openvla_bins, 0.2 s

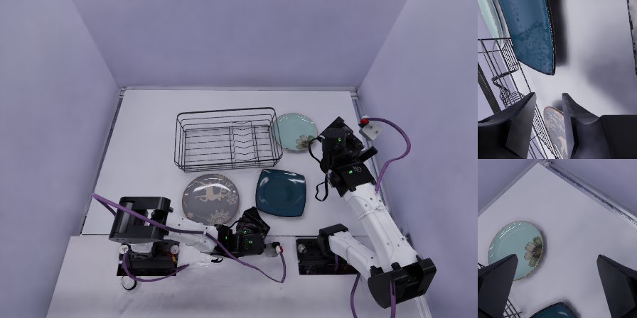R 333 -54 841, 57 -48 67, 71 69 -11, 89. L 52 195 931, 53 -28 80, -28 83 48, 29. Camera 962, 0 -49 -87

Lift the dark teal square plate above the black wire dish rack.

128 128 128 128 128 128 255 131 134 132 132 126 137 81
